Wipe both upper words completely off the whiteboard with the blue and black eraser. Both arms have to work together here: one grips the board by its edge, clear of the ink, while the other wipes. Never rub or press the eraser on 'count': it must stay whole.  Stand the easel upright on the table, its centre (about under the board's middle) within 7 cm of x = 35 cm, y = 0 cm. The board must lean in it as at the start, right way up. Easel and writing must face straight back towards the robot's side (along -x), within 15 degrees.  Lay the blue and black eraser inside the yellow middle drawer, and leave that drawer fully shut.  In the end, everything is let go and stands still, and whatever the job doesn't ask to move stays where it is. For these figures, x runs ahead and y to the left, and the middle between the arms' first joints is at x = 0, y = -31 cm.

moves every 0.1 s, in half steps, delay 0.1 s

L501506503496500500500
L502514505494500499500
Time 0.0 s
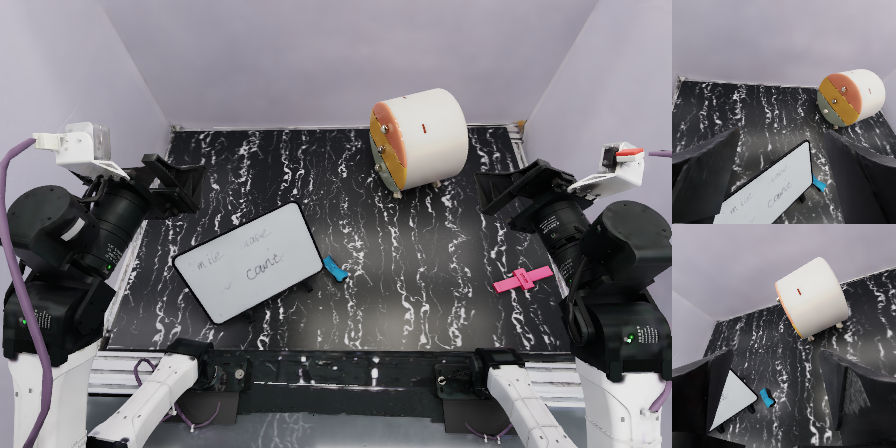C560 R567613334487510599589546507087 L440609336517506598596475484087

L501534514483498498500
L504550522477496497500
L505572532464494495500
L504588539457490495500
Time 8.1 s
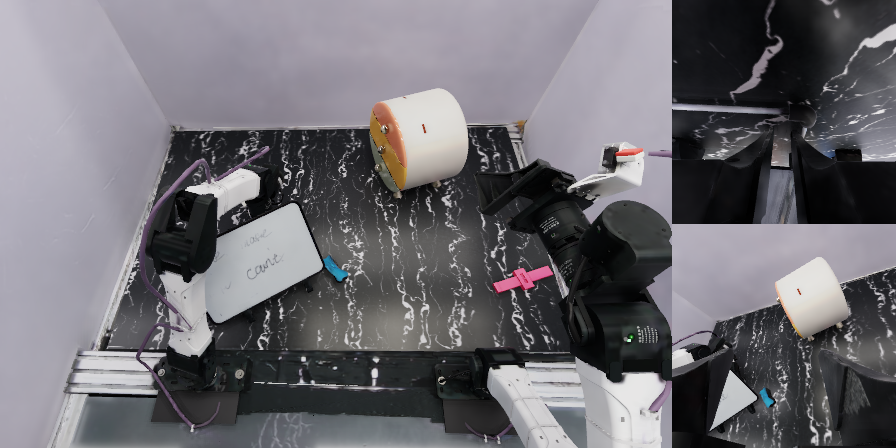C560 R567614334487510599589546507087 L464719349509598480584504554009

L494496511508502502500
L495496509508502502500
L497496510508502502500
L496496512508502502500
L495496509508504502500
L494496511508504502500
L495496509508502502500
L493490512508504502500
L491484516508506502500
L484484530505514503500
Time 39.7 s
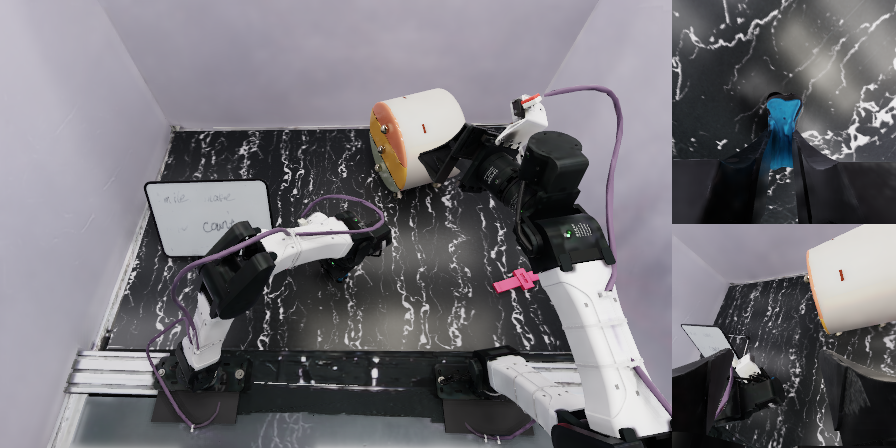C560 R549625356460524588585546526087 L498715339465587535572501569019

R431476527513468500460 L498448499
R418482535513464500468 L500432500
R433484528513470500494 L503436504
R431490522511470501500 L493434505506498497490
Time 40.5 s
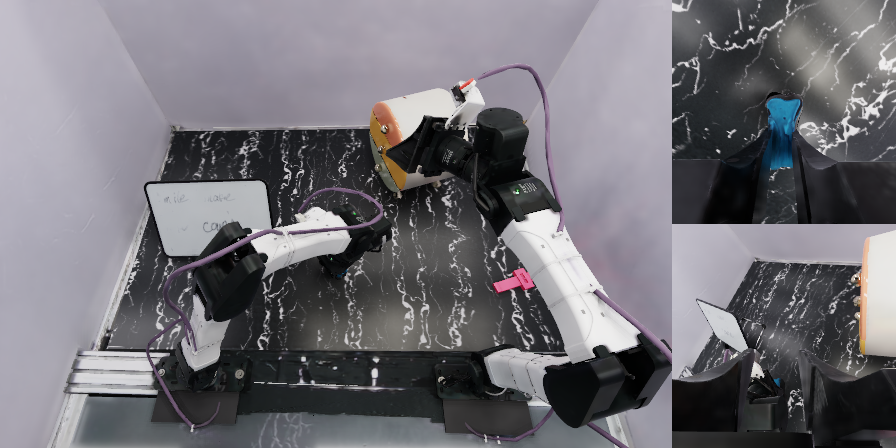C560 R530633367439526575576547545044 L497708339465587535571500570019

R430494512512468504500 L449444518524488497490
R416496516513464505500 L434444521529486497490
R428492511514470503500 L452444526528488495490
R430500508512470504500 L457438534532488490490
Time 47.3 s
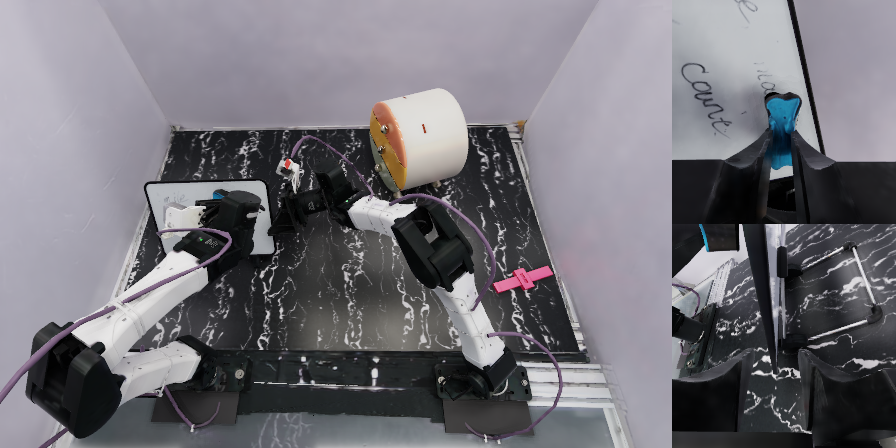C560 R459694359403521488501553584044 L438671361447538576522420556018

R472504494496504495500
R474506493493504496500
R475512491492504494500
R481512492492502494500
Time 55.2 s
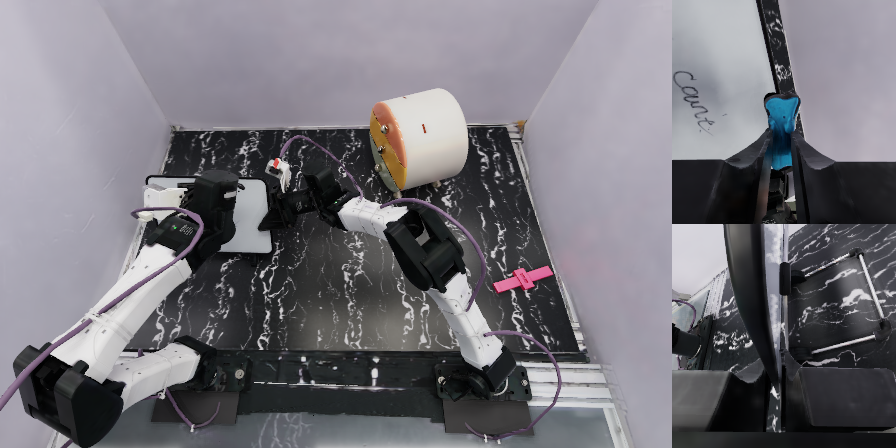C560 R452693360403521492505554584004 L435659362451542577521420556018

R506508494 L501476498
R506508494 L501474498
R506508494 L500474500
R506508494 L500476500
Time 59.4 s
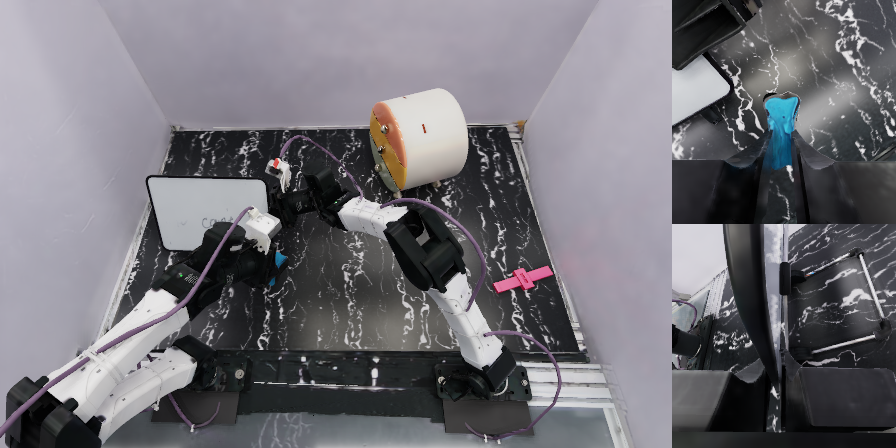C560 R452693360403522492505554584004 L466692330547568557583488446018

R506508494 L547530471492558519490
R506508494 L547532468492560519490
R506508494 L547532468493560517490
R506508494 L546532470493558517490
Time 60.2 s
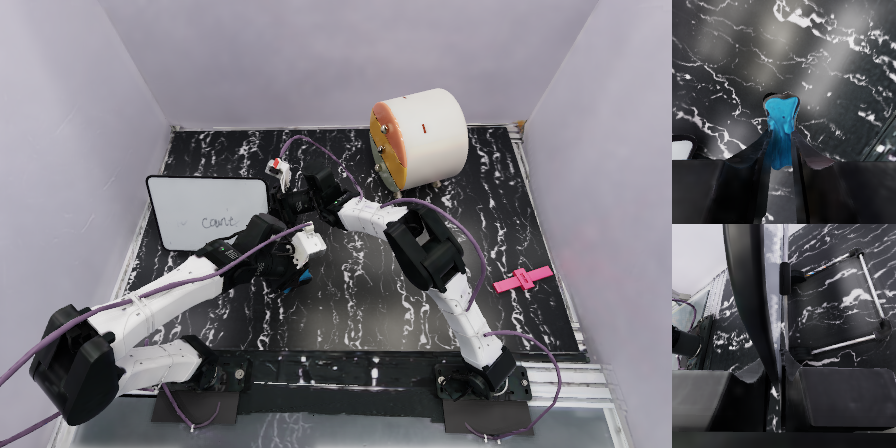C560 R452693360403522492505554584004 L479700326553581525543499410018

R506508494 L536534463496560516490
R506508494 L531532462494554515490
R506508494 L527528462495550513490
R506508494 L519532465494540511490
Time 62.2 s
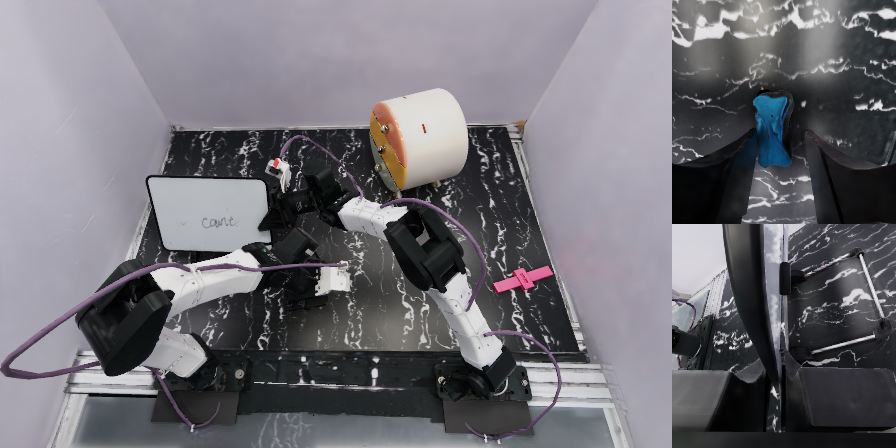C560 R452693359403522492505555583007 L486715319549587501501501400047

R505504496500496500537
R502490505508496506507
R501484512510498510500
R500484513509500509500
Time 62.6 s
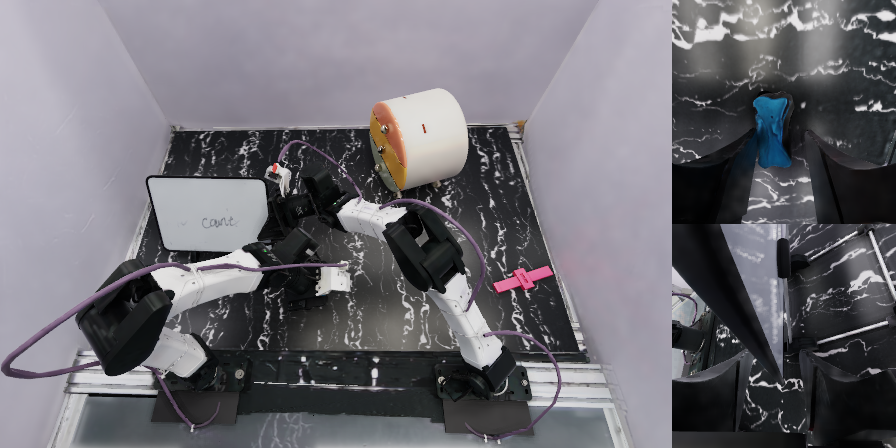C560 R453696357404526489506558581047 L486715319549587501501501400047

R500484513509500509500
R500486513508502506500
R500490509506502506500 L497490501
R501496507 L497480501
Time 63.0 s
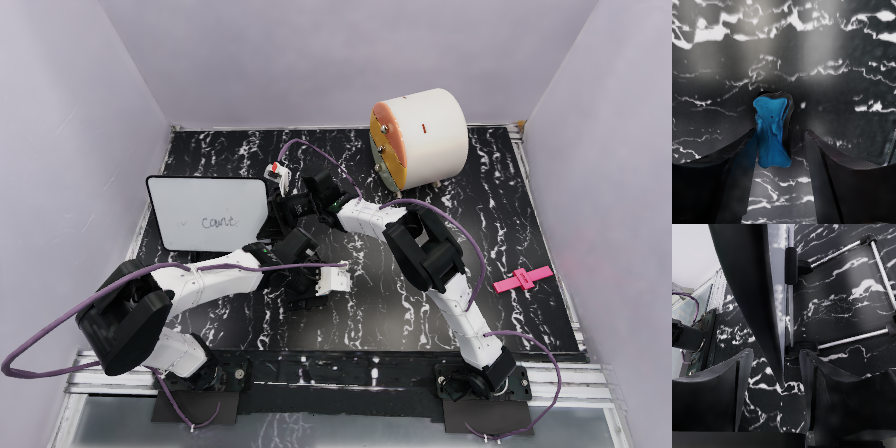C560 R452695357403523488503556583047 L486715319549587501501501400047

R511498506 L497454501
R518498505 L496426503
R536496501 L486400513505500498500
R548488499 L475388521510500494500
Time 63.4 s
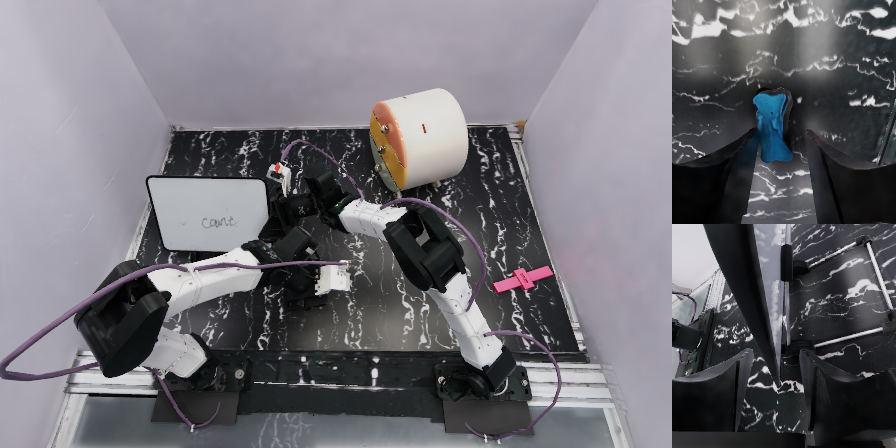C560 R454696358403523489504556583047 L486712319548588500501500400047

R545476497 L466408516509500496500
R541452495507498504500 L452420517510500498520
R533428493514496508500 L447422519510504498520
R535422489516496509500 L441414525513504498514
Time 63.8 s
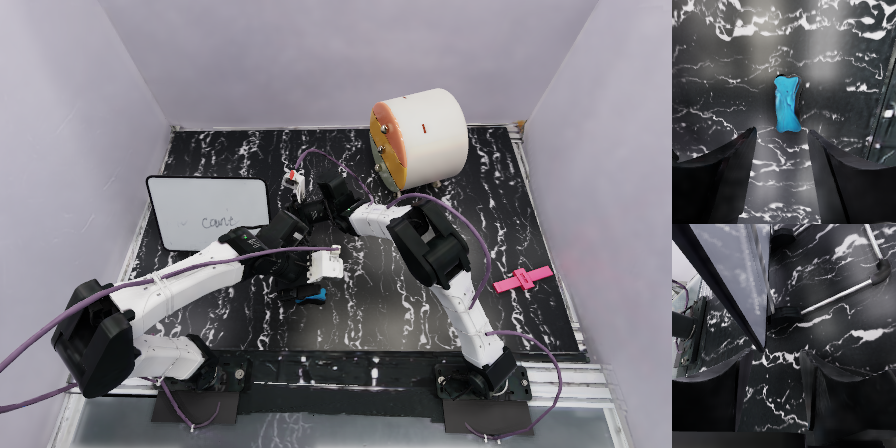C560 R462704358404526490508560580047 L482699322550586506504504400060

R524428490516496509500 L456426519514506496500
R519444481516494504500 L457424518514508496500
R515456472519494499500 L452426513514508496500
R520464463521494495500 L443414522516506495500
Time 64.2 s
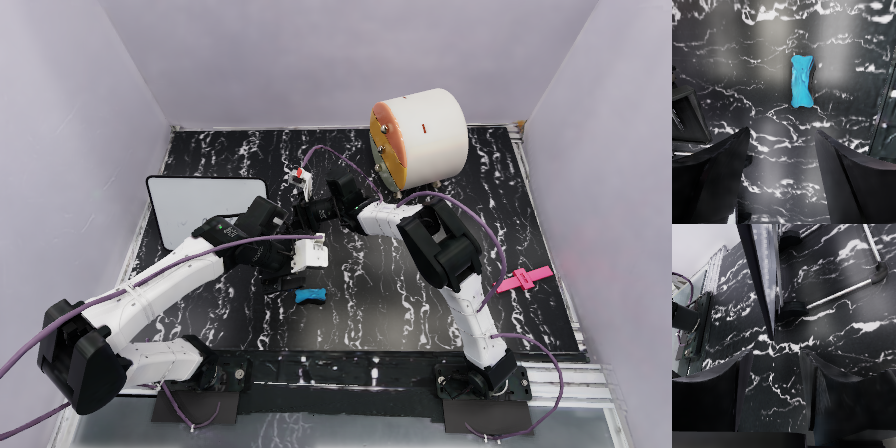C560 R467700356404526490506556583047 L476691325552585510504509401067

R514462469518496496500 L457426518514506494500
R514464462522496493507 L458424511514508494500
R514474453524496488507 L456424510514508496500
R520484438527494483505 L444414515516506495500
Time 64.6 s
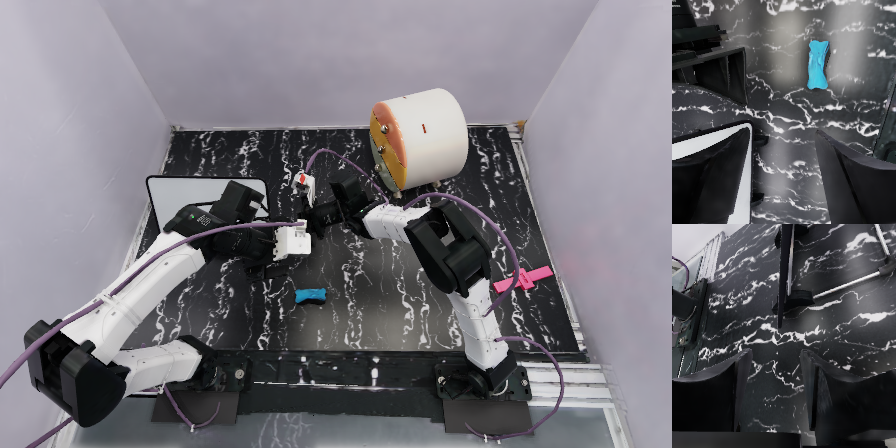C560 R470700352405529489505549587051 L469681330554583516506515401067

R512480452521496486500 L458426511515508497500
R518482446527494483500 L460428506514510496500
R529492438532496479500 L460430503514510496500
R529496441527496478500 L462440503511508497500
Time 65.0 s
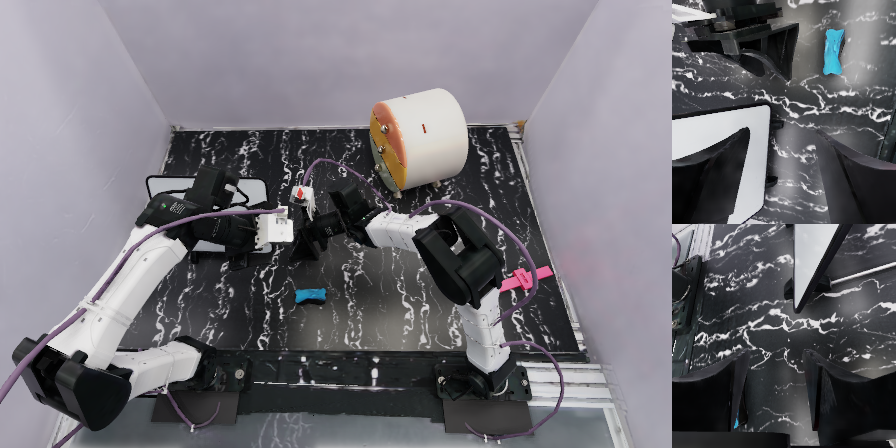C560 R472700345407534489504541591053 L463673333555581521506521402067

R530494432532494479500 L470448502511506497500
R528494435537494477500 L480462494505508498500
R529500445529496479500 L486468492504508497500
R529498445529496479500 L489472494504506497500
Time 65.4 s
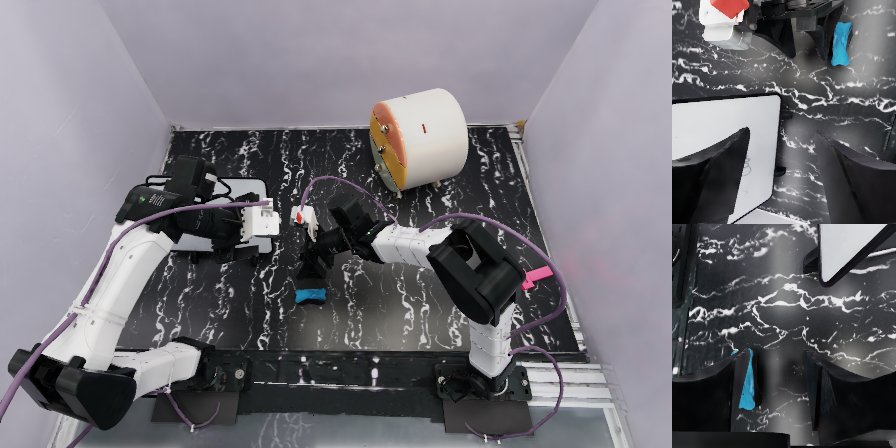C560 R477703334412546491504526596053 L458667335556579524506525404067

R526496455528498481500 L495480493503506499500
R533502456527498480500 L497486494
R525496461523498483500 L497484496
R521492470519498485500 L497484496
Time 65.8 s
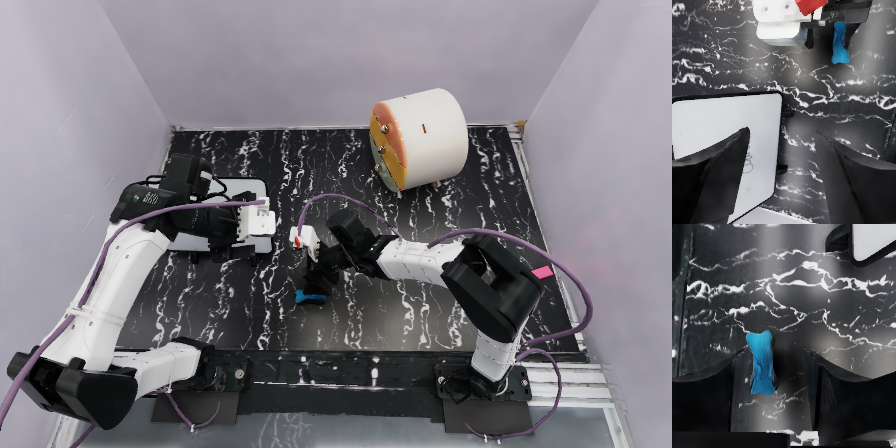C560 R480705326416554494502514599053 L457665335557579524505526404067

R519492476517500486500 L497486496
R519494476514500487500 L497492496
R518492475513500489500 L497496496
R517492477512500490500 L498498499
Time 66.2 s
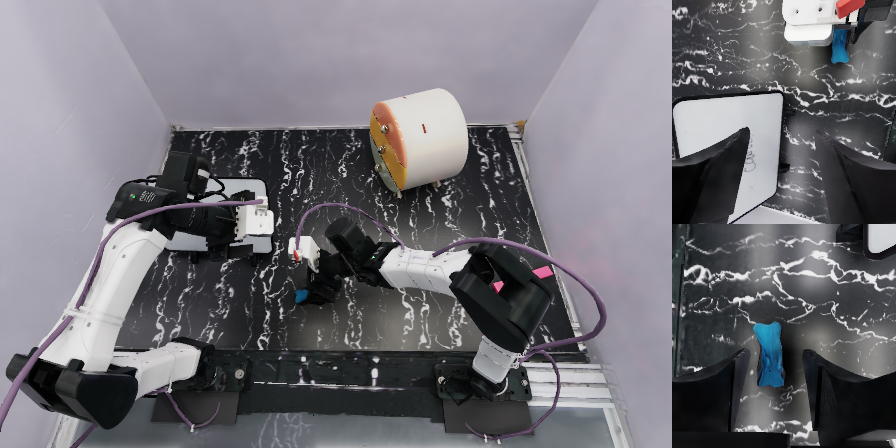C560 R482706323419558497501507600053 L457664334557579524504527404067

R513488480509500491500
R512488482508500493500
R513488480509500491500
R514488483508500493500
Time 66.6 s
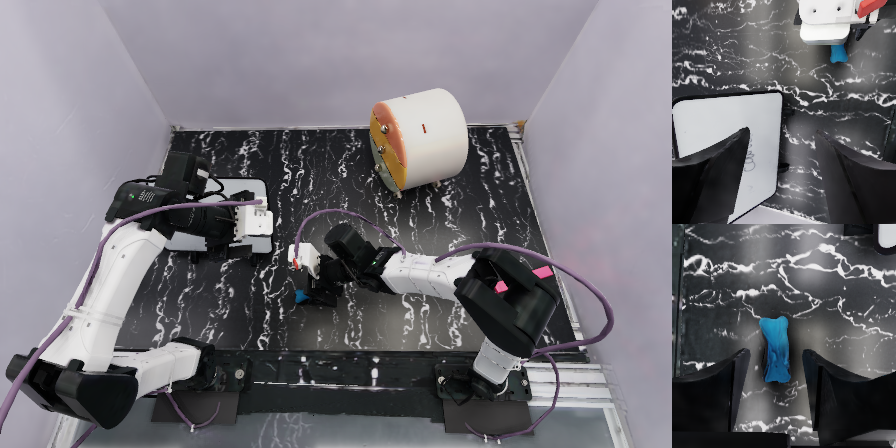C560 R483707320421561498500503600053 L457664334557579524504526404067

R510486485506502494500
R507484490505502496500
R508484493
R507484490
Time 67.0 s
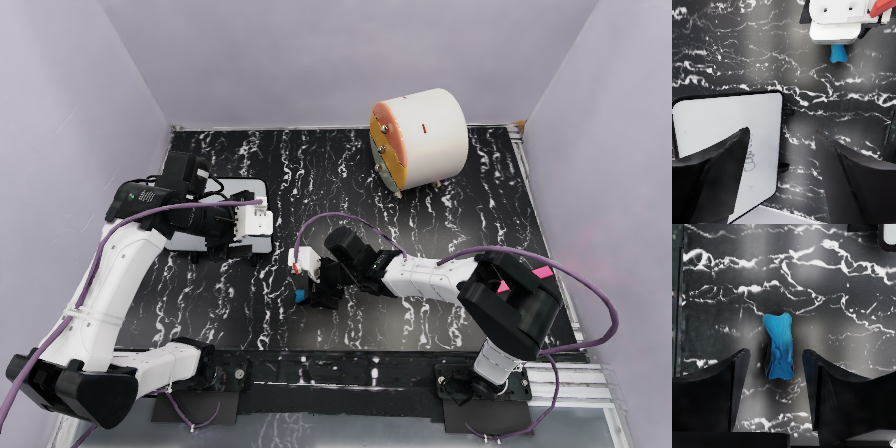C560 R484707320422562499500501600053 L457664334557579524504526404067

R507484490
R505486491
R503492495
R504502497
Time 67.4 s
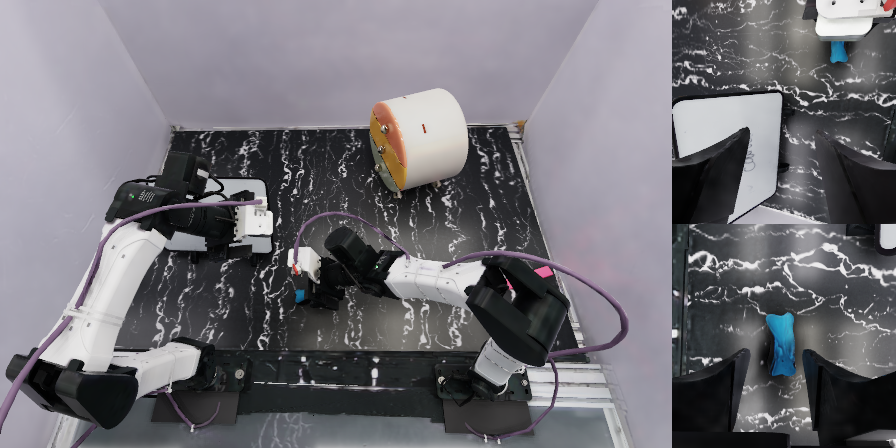C560 R484705319422562500500500600053 L457664334557579524504526404067

R503506499
hold
hold
hold
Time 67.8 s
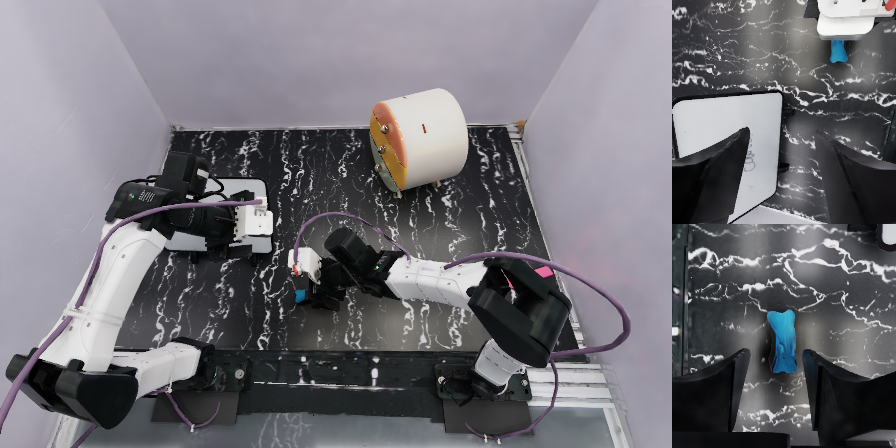C560 R485705318423563501501500600053 L457664334557579524504526404067

hold
R495506502499496502500
R491512504499492502500
R485526508499484502500
R478536511499480502500
R475530514499482502500
R471514516502486508500
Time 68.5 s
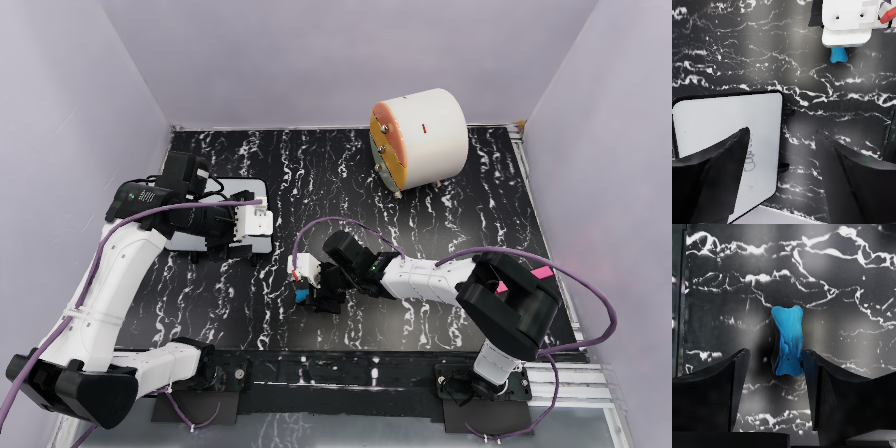C560 R486711317425566495495502600053 L457664334557579524504526404067

R469498520505490512500
R471496521504492514500
R473500522503494511500
R473504520503494511500
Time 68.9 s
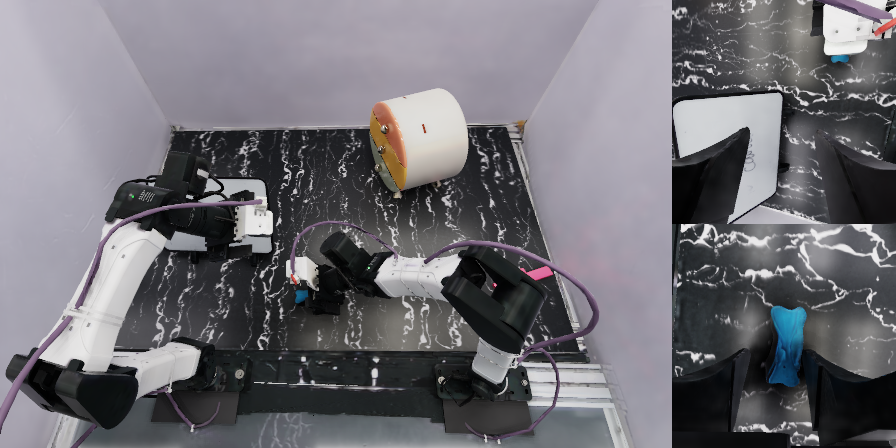C560 R485714317426566492491502600053 L457664334557579524504527404067

R476504519503496511500
R476504519503496511500
R480504516501498507500
R483504514499498506500
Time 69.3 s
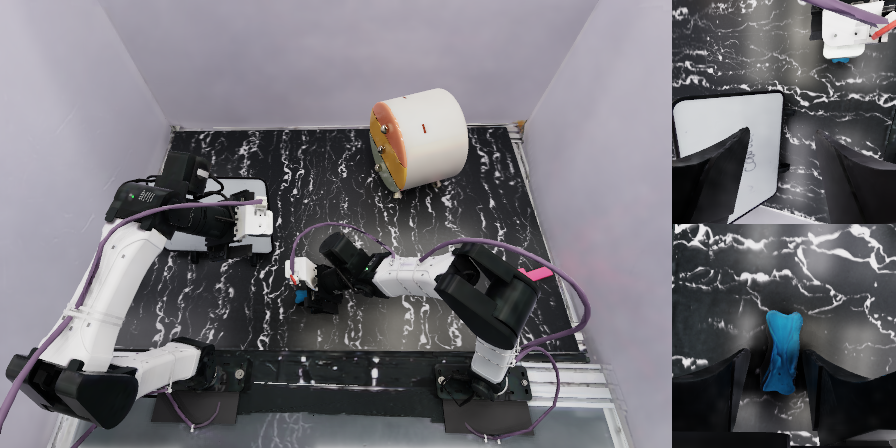C560 R483715318424565492490500600053 L457664334557578524504527404067

R489504512
R489504512
R490504510
R490504510
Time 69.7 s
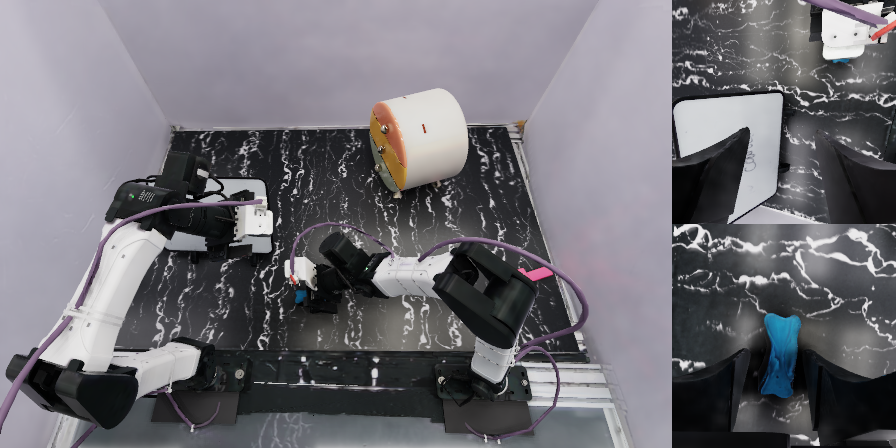C560 R482715318423564492490500599053 L457664334557578524504527404067

R493504510
R497504505
R499504502
R499504502
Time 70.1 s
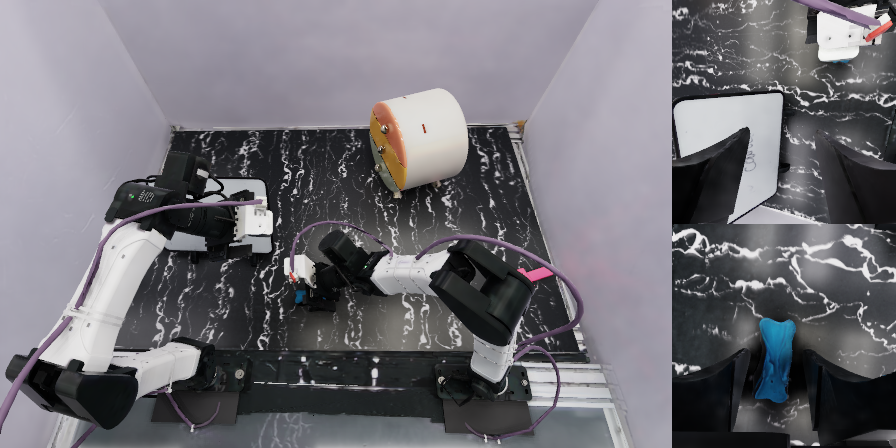C560 R481715319422562492489500599053 L457664334557578524504527404067

R500504500
R503504499
R504504500
R504504500
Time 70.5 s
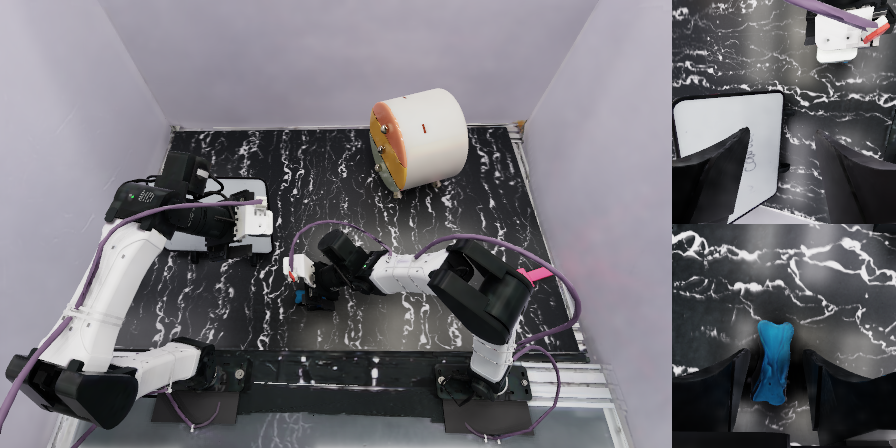C560 R481715319422562492489500599053 L457664334557578524504527404067

R504504500499500497460
R503504499499500497460
R504504497499500497460
R505504496499500497480
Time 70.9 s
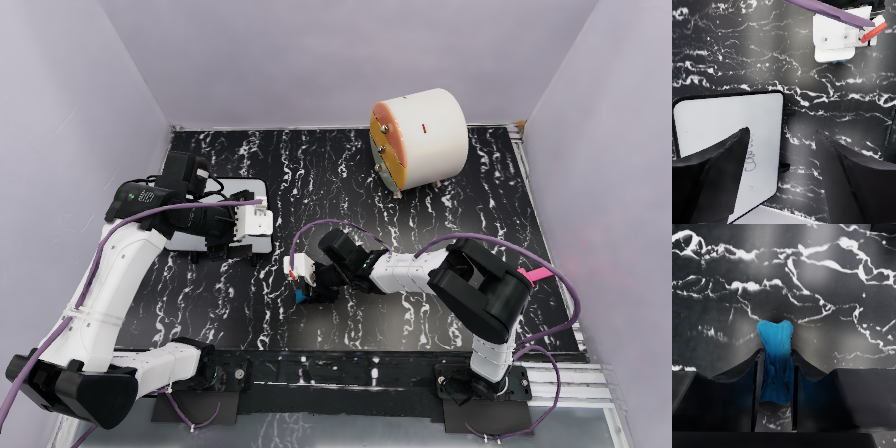C560 R481715320422562492489500599021 L457664334557578524504527404067

R505504498499500497480
R505504498499500497480
R505504498
R505504496
R504494497
R504484497
R505460498
R504436500
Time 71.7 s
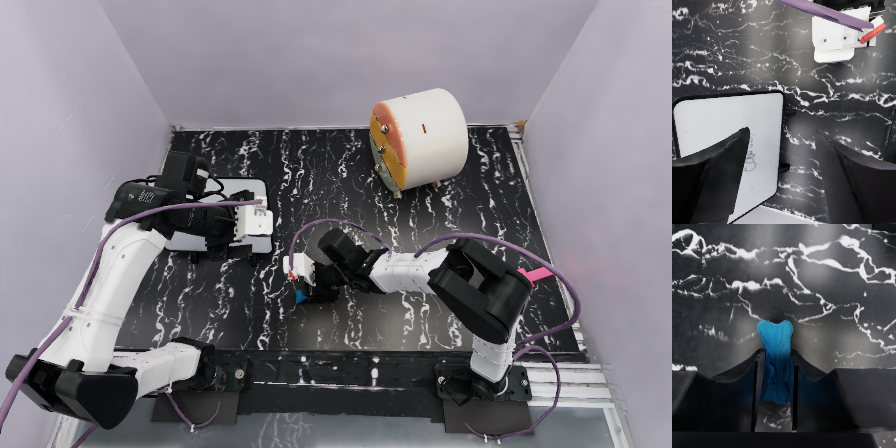C560 R481715320423563491489501599021 L457664334557578524504527404067

R509422514502510501490
R506406531507516504490
R507396558511530508490
R512392579511540508490
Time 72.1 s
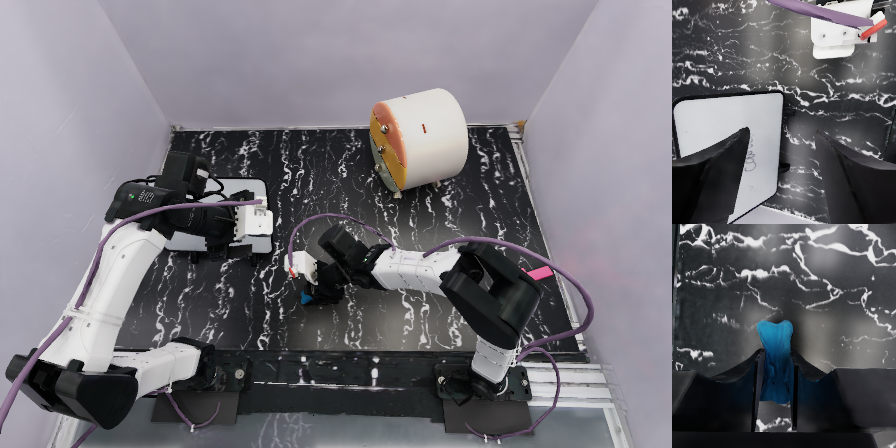C560 R485712319427568491492505600021 L457664334557578524504527404067

R521394588511546508490 L503500506
R525396588512550507490 L508500515503500499500
R516410568511540508490 L507500517
R520408565513540509490 L516502538507500499500
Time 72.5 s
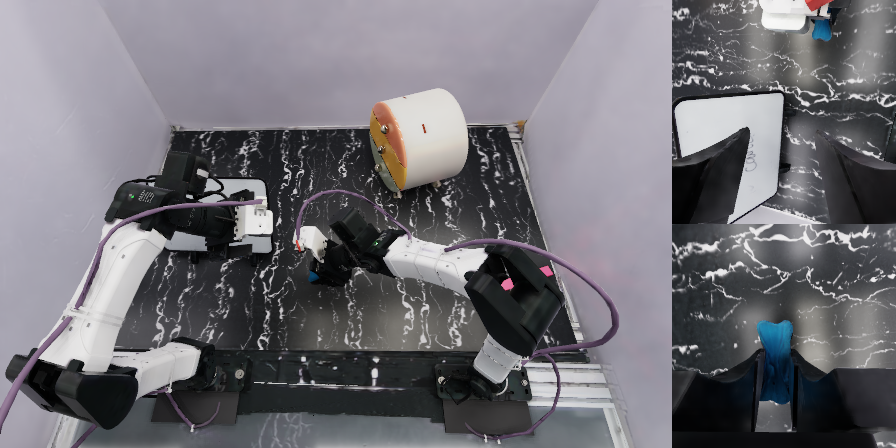C560 R491704330430571507514504599021 L457663335557578525504528404067

R524404565513542509490 L523504558509500500500
R520408561514536512490 L523504558509500500500
R521402563516538513490 L529504572511498501500
R522402560516538513490 L534502580515498501500
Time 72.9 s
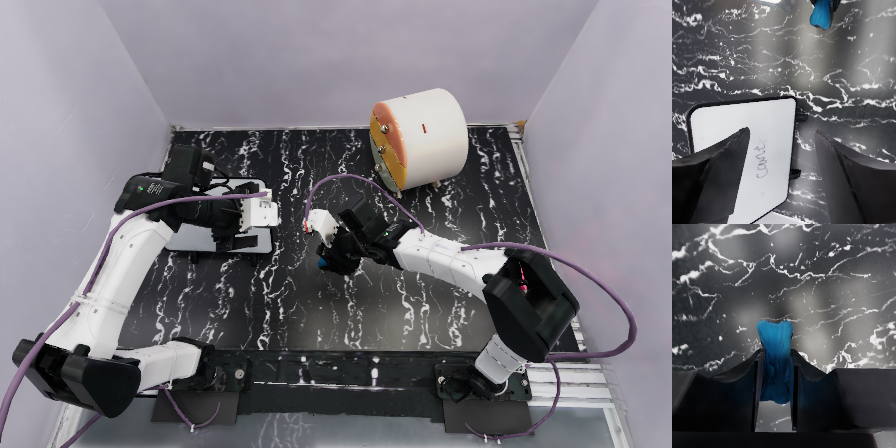C560 R496699336434573517529503596021 L459664340558577527503530405067

R525404559516538513490 L539500589517498502500
R528400558517540514490 L541504597518496501500
R532398555517540514490 L543504598520496501500
R535396557517540514490 L546504600521496500500
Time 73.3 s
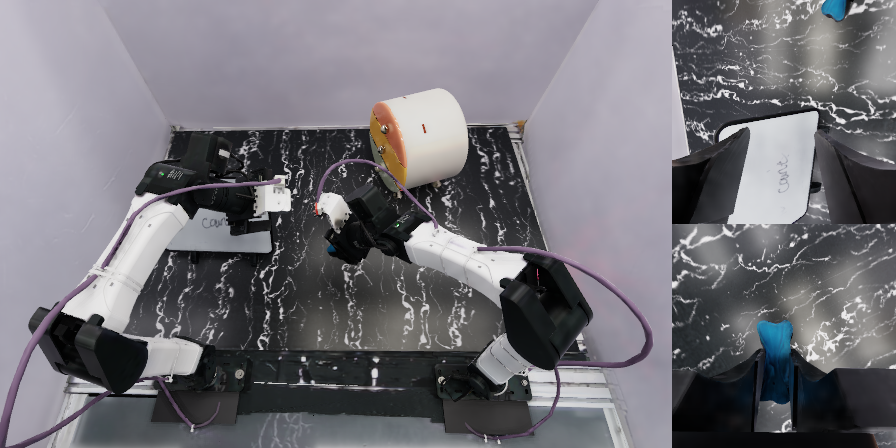C560 R502693342440574530547502588021 L465665352559575531502536407067

R537396554519540515490 L551504600522496501500
R540396553519540515490 L553504601523494499500
R541400547519540515490 L554504599523494499500
R542398545519540515490 L557504596522494496500
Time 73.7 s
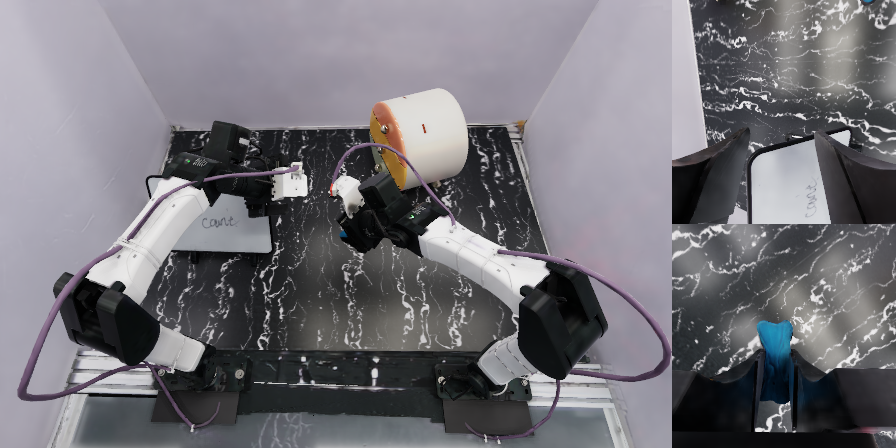C560 R510686348447574542562500579021 L472667364560572536502544410067

R544398544521542516490 L560504596523494494500
R545398542521542516490 L561504594523494494500
R548396542521542516490 L564506591523492494500
R549396540523540517490 L569504591524492493500
